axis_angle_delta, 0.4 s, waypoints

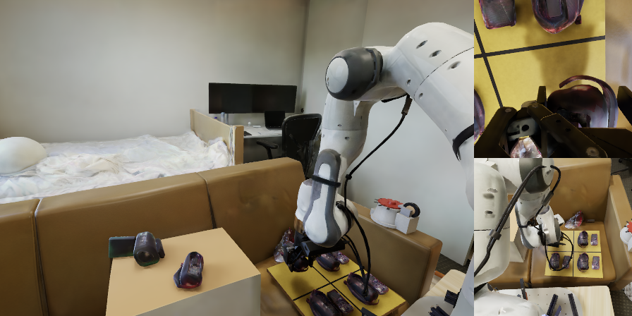R 460 -100 166, 8 -1 -100, 27 96 1, 72. Camera 1 467 776, 81 -52 -28, -54 -84 0

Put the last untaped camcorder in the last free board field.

position: 1.5 -0.6 -5.4; rotation: -0.55 -0.63 0.55 1.3; gripper: 3.1
